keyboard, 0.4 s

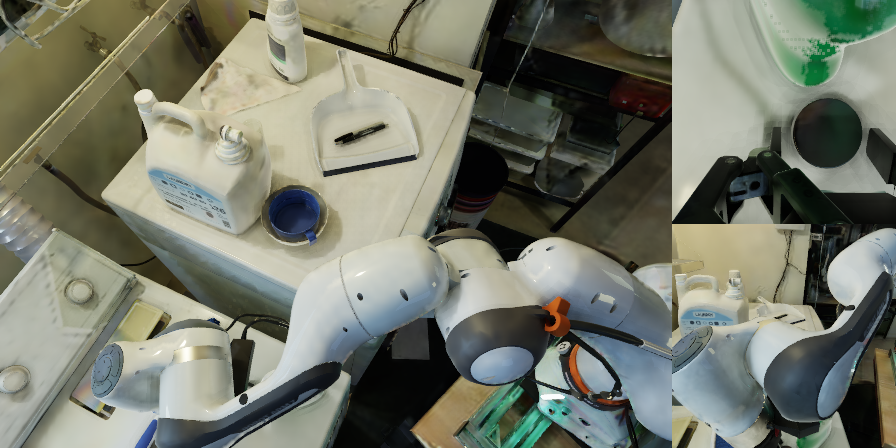R -179 911 74, 37 93 -5, -10 -1 -100, 65. Camera 969, 0 89 46, 100 0 0

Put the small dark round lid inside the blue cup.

> d1 s1
